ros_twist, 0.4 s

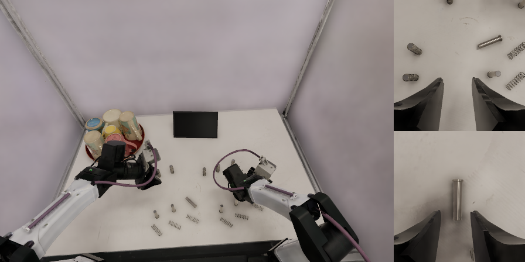R 277 -292 49, 52 -62 -59, -76 -65 2, 38. L 287 101 167, 28 -78 -56, -94 -35 2, 36. Camera -105 -46 859, 66 -1 -75, -5 -100 -3

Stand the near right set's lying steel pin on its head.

right_twist: {linear: {x: 0.001, y: -0.001, z: 0.000}, angular: {x: 0.00, y: 0.01, z: 0.00}}
right_gripper: {position: 0.038}
left_twist: {linear: {x: 0.000, y: 0.000, z: 0.000}, angular: {x: 0.00, y: 0.00, z: 0.00}}
left_gripper: {position: 0.037}
